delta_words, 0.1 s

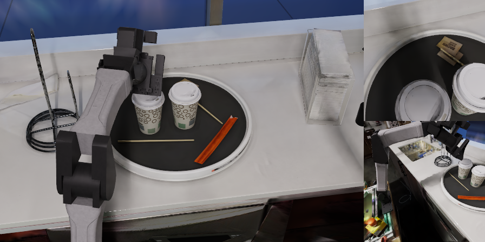R -104 759 957, 12 62 78, 99 0 -16, 74. Camera 965, 0 67 74, 100 0 0

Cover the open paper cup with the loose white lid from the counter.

R left 3 up 8 near 19 tipaway 0 open 1
